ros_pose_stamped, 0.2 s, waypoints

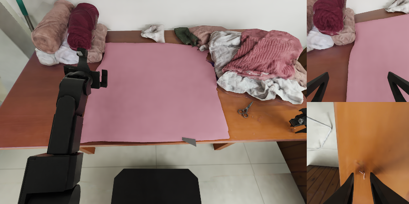R 413 -582 16, -3 1 -100, 99 12 -3, 27. L 611 278 143, 86 10 -51, 0 -98 -18, 99. Base. Camera 219 26 567, 51 0 -86, 0 -100 1
right_pose: {position: {x: 0.4134, y: -0.5824, z: 0.0162}, orientation: {x: -0.663, y: -0.748, z: 0.005, w: 0.017}}
right_gripper: {position: 0.0267}
left_pose: {position: {x: 0.6108, y: 0.2779, z: 0.1433}, orientation: {x: -0.867, y: 0.043, z: -0.490, w: 0.081}}
left_gripper: {position: 0.0991}
base: {forward: 0.0000, left: 0.0000, turn_left: 0.000}

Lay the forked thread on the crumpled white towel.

right_pose: {position: {x: 0.4144, y: -0.5821, z: 0.0125}, orientation: {x: -0.663, y: -0.748, z: 0.005, w: 0.017}}
right_gripper: {position: 0.0280}
left_pose: {position: {x: 0.6108, y: 0.2778, z: 0.1432}, orientation: {x: -0.868, y: 0.043, z: -0.489, w: 0.081}}
